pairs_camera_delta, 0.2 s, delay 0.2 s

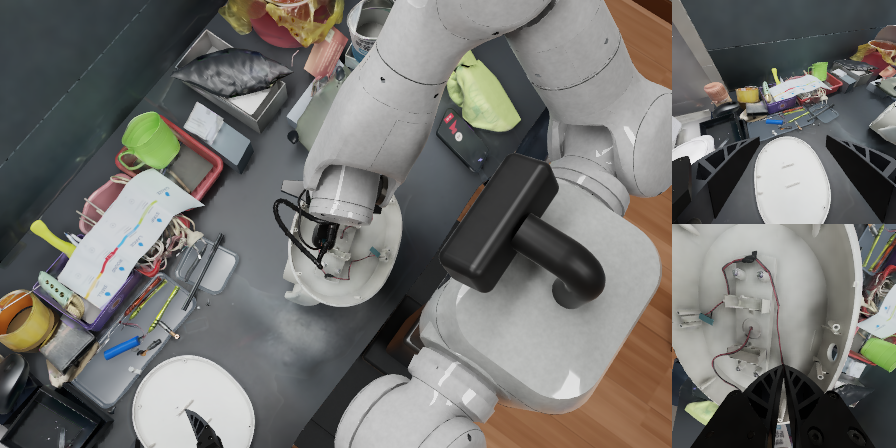R -15 -40 1034, -12 7 99, -97 -22 -10, 1. L -251 303 945, -41 -55 73, 86 -49 11, 90. Camera 1209, 0 -23 -97

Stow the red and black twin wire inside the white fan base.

R: position x=+5 y=-8 z=+3 rotation rx=+0.0 ry=+0.1 rz=-0.1 grip=-1
